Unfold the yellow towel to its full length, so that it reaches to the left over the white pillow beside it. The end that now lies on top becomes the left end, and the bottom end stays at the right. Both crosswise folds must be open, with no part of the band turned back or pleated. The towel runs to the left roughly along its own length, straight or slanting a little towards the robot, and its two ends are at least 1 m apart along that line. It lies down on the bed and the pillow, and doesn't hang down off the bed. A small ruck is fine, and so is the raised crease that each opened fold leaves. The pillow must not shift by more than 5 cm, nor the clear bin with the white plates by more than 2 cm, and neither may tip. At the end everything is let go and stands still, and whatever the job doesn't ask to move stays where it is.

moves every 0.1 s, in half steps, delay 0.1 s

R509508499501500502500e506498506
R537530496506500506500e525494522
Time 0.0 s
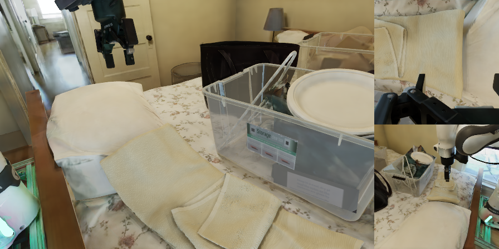C531 R454548400510596473424525561087e368452333

R577564489511498510500e554488544
R624602473517498518500e593486566
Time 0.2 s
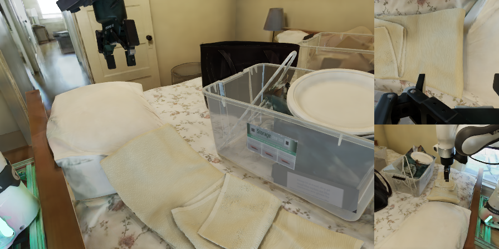C531 R456549400510596474424524561087e370451334

R659640449522498522500e634486576
R679670421528500523500e671494575
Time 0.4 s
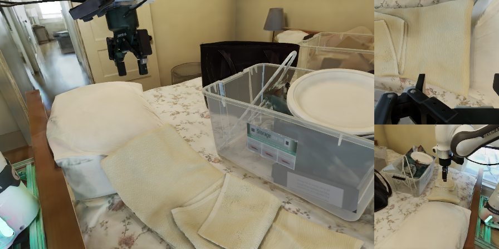C531 R464556397508597478423520561087e374450337

R682690391528504520500e695508561
R627640417523504514500e650512541
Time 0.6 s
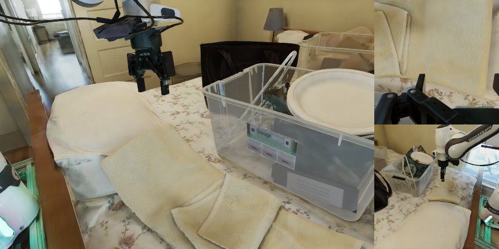C531 R477568391503599485423512562087e385450342

R614640402520504509500e647524524
R604632393518504503500e640532507
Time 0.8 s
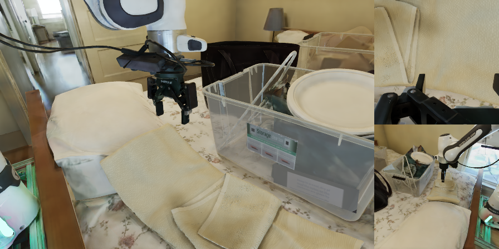C531 R486578383500599489424507564087e395450345

R597632377518504499500e637540491
R581622375515504498500e625542479
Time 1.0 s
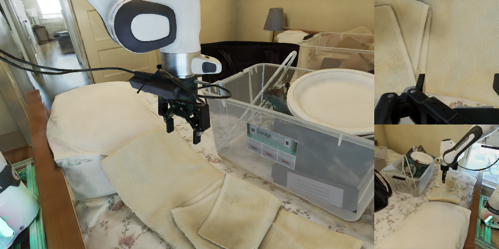C531 R494590373499600494425503566087e407453346

R557594405512504497500e596536477
R537554457508500498500e559524486
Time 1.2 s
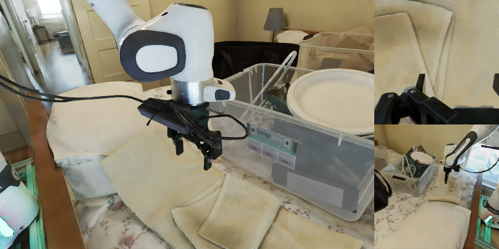C531 R500600361499600497426501567087e416455344

R522518498506498499500
R516496519
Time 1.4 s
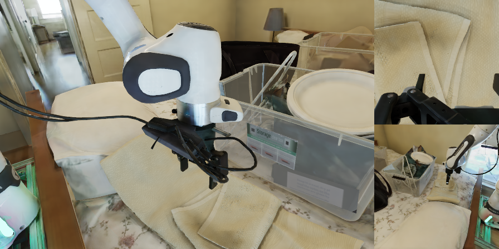C531 R502605356499600498427500568087e421457343

R511488519
R509488511
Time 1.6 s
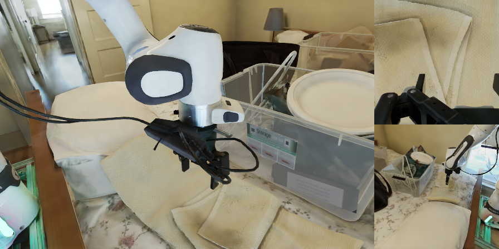C531 R502606357499600499426500568087e422458343

R506490506
R504492502
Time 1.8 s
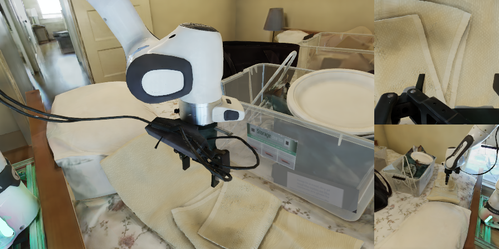C531 R503605358499600499426500567087e422458343

R502494499
R499494498
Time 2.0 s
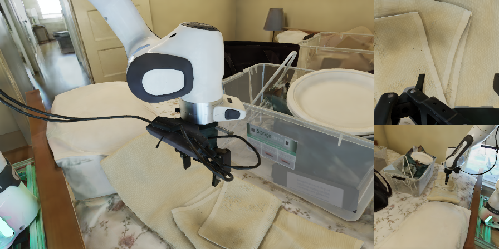C531 R503605358500600500426500567087e422458343

R499496498
R497496499
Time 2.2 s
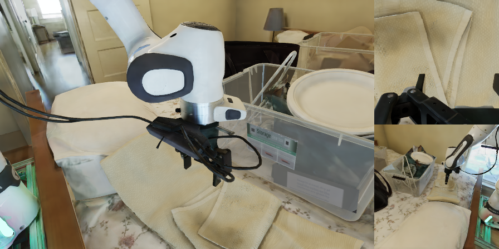C531 R504605358500600500426500567087e422458343

R496498500
R496498500
R496498500
R495500499
R495500499
hold
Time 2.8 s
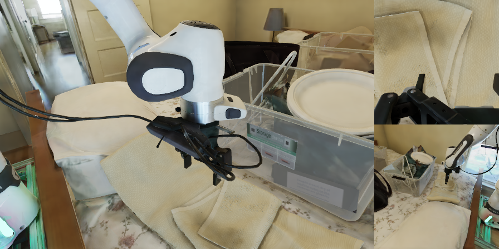C531 R504604358500600500426500567087e421458343

hold
hold
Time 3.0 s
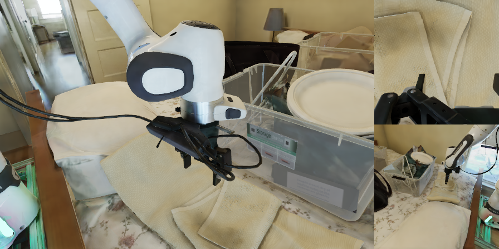C531 R504604358500600500426500567087e421458343

hold
R510528506500502500462
R521554511500502500462
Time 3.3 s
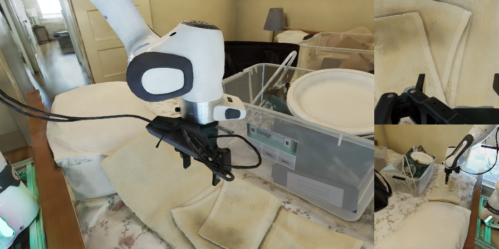C531 R503604358500600500426499567086e421458343

R527566514500502500466
R535580516499502498474
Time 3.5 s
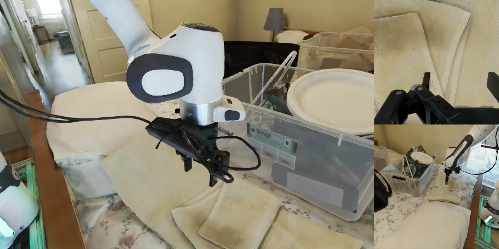C531 R503606358499600500426499567070e423458343

R539582519499502498484
R540580516498504497493
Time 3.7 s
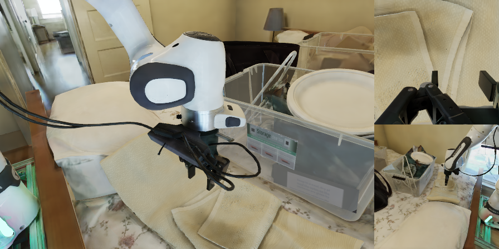C531 R503610359498600501426498567053e426460343

R538568512
R532560507
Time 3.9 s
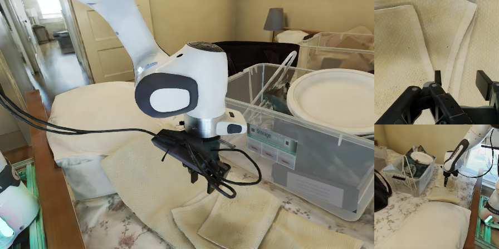C531 R504614360498600501426498567050e430463344

R529550501
R526544501
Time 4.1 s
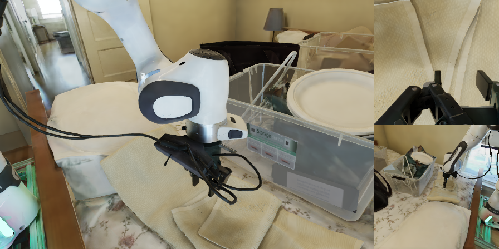C531 R505618361498600502426497568050e433465344

R525540499
R523540500495500496500
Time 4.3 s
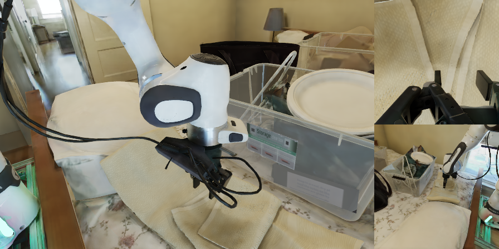C531 R505619361498600502427497568050e434466344

R522540498495500496500
R522540498495500496500
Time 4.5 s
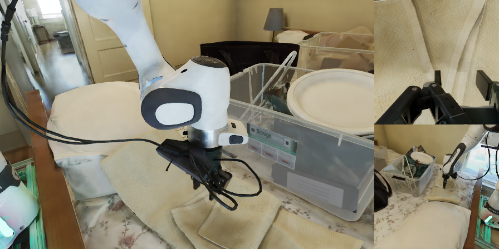C531 R506621361498600502426497568050e436466344

R522534498495502496500
R522528498495502496500
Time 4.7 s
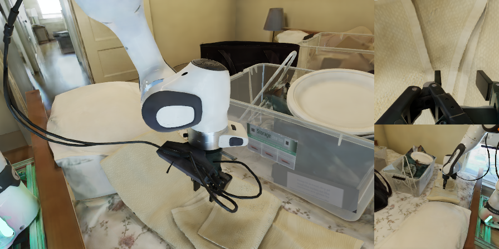C531 R506622361498600502426497567050e437467344

R521524499497502495500
R521520499497502495500
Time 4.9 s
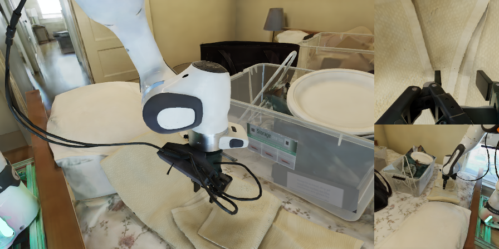C531 R506623361498600502426497568050e437468345

R520520498497502495500
R518520499495502496500
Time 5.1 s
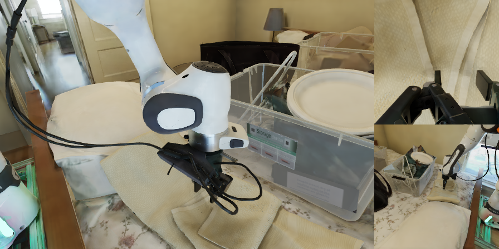C531 R506623361498600502426497568050e437468345

R515520498
R510516501
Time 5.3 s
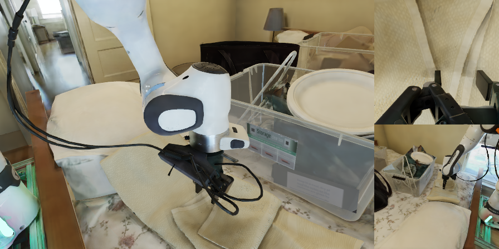C531 R507623361499600501427498568050e438468345

R507508503
R504502500
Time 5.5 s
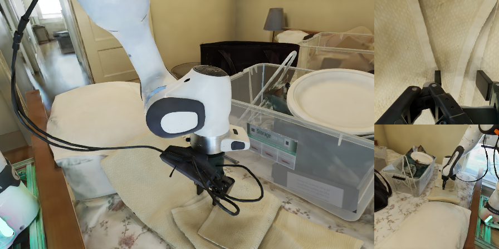C531 R508625361499600500427500568050e439470346

hold
hold
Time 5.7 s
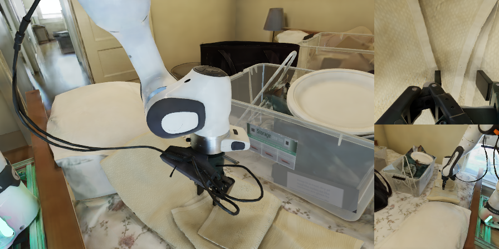C531 R508626361500600500427500568050e440470346

R502500499500498500460
R500502500500498500460
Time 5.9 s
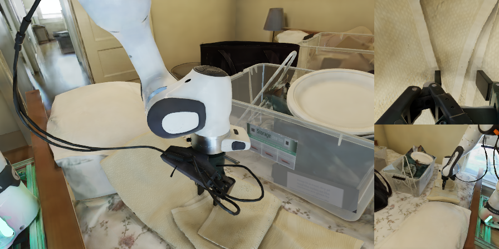C531 R508626361500600500427500568048e440470346

R498504501500498500460
R491506505501498502462
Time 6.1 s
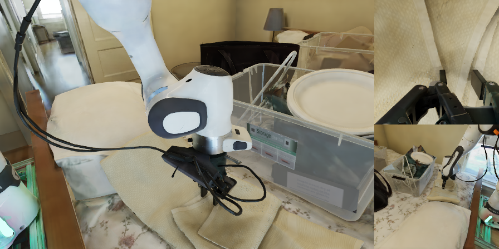C531 R510625360500600499427501568033e440470346

R488510507501498502471
R489510504501500502480
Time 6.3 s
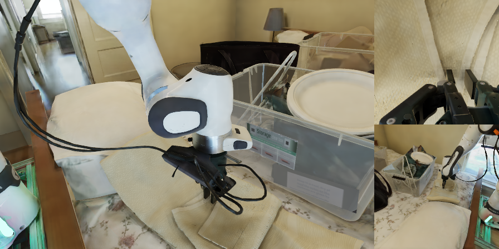C531 R509625361501600499427501568017e439470346

R491508501501500502486
R491506501501502502486
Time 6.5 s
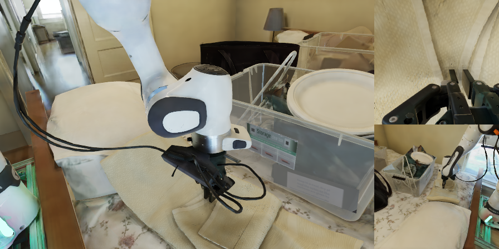C531 R509625361500600499426501568013e439470346

R491506501501502502486
R491506501
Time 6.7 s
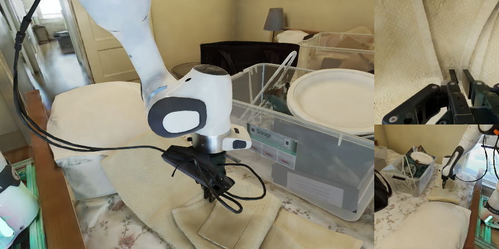C531 R509625361500600499426501568013e439470346

R491506501
R491506501
R491506501
R491506501
R491506501
R491506501
R491506501
R491506501
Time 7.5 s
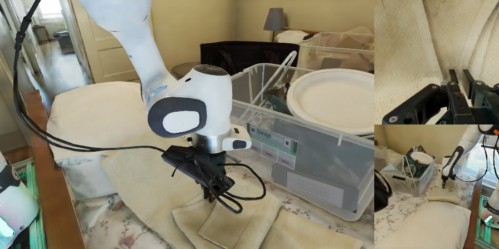C531 R509625361500600499426501568013e439470346

R491506501
R482460506
R473414509
R453374523
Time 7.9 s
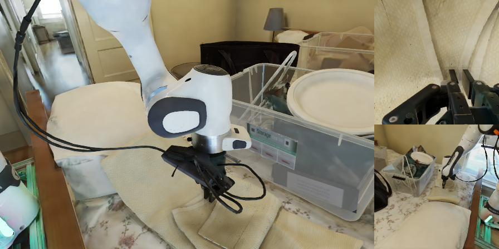C531 R509625361500600499426501568013e439469346

R439338534
R445358528
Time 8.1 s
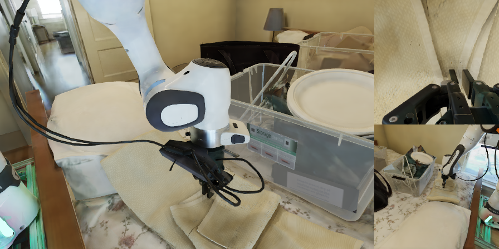C531 R507620362500600499426500567013e435466346

R430358542
R417364552
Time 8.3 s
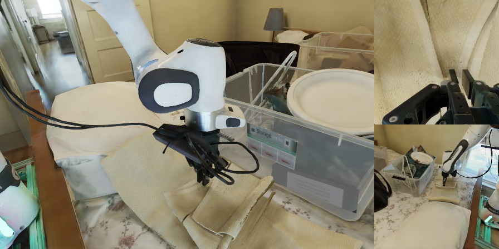C531 R504611365499600499426500567013e427461346

R402364566
R421390552
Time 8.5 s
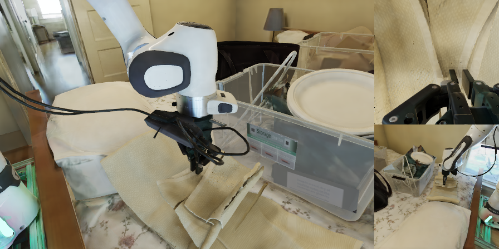C531 R499604368499600499426500567013e420457346

R420388553
R414390559
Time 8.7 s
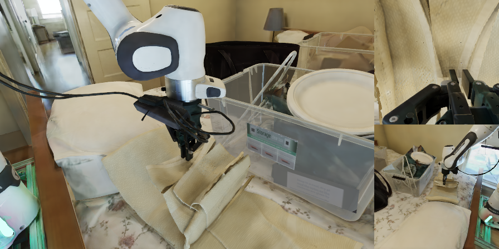C531 R494597373499600499426500567013e412454346

R402386570
R403392572
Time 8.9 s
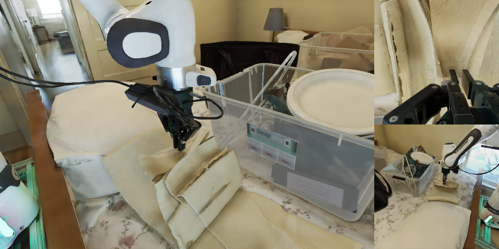C531 R488592378498600499426499568012e404452346

R407402567
R416412558
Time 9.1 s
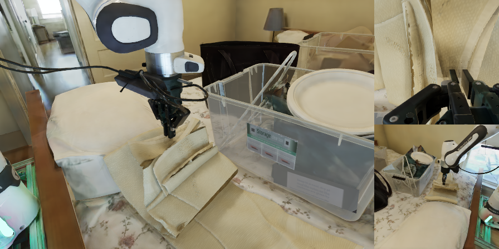C531 R482586384498600499427499568012e397450346

R438432540
R440440540
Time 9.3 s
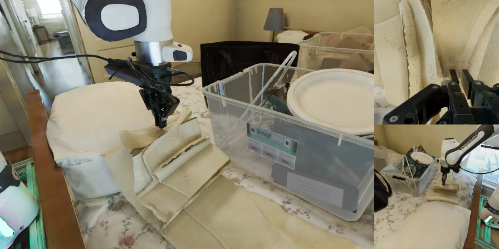C531 R478583388498600499427500568012e391450345

R439444546503502498490
R432442554
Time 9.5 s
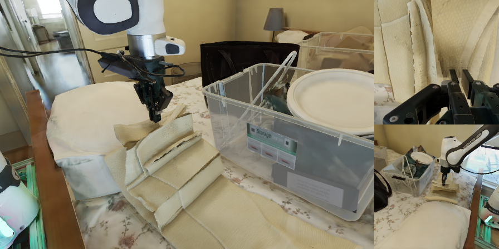C531 R473580392499600499427500568012e386450345

R444446543
R442446547
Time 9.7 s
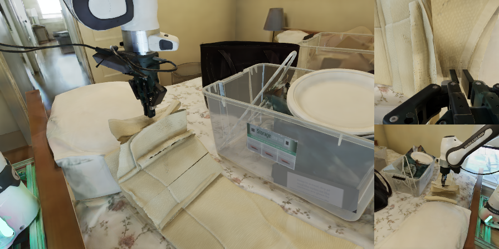C531 R468578396498600499427499568012e383450344

R439448550
R431448560
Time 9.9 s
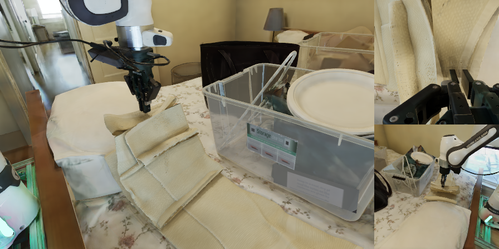C531 R465576399498600499427499569012e380450344

R443452548
R441454549
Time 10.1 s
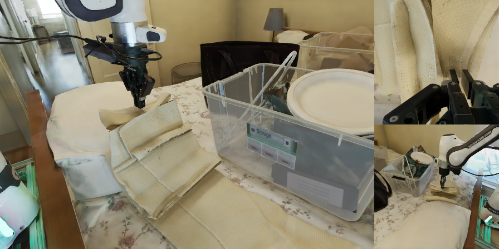C531 R460574404498600499427499569012e377450343

R440456552502502496490
R432458562
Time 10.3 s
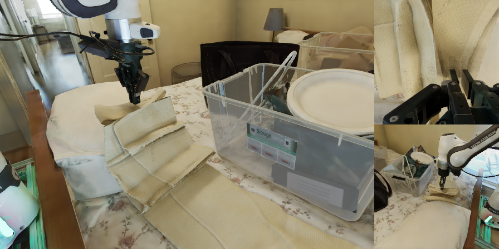C531 R457573407498600499427499569012e375450343

R445462549
R443462553
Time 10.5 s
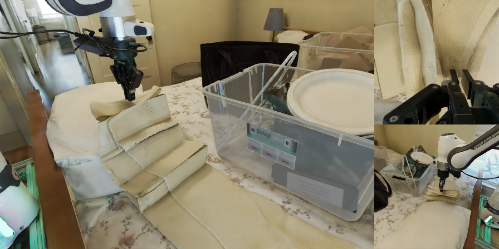C531 R452572412498600499428499569012e374450343

R443464557
R437464566
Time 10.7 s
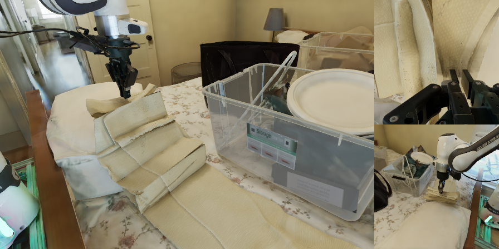C531 R448572415499600499428500569012e372451342

R450466556
R446466558
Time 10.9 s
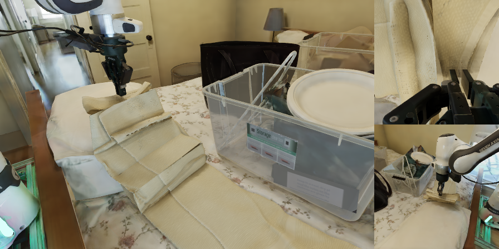C531 R444571419499600499428500569012e372451343

R445466563
R436468573
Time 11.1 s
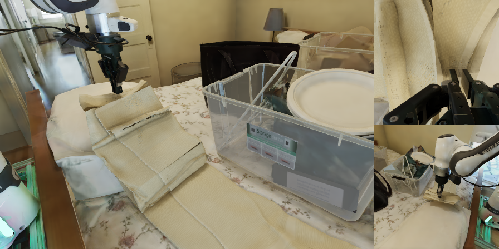C531 R440571423500600499428500569012e371451343

R448470561
R446472565
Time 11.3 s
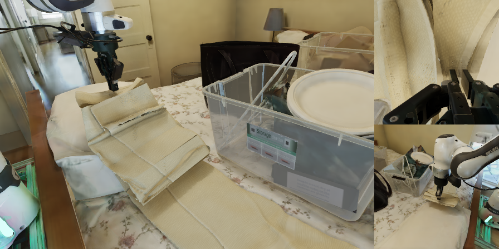C531 R436570427500600499428501569012e370451343

R443474569
R437476577
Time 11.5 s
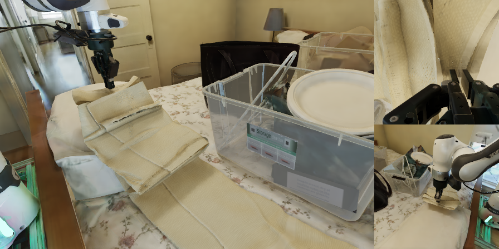C531 R432570431501600499428501569012e370451344

R447478564
R445478568501502502490
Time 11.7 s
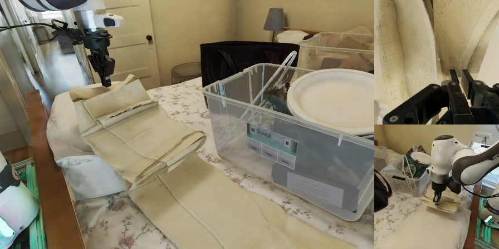C531 R427570436501600499428501569012e371451345

R444480571
R440482578
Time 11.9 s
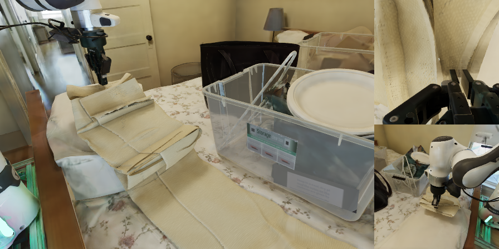C531 R423570440500600500428500570012e372451346

R452482564
R454486563
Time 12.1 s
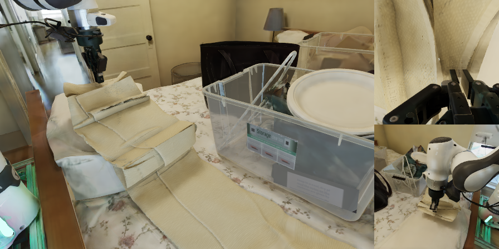C531 R419570445499600500428500570012e373451348

R453490565
R446492574
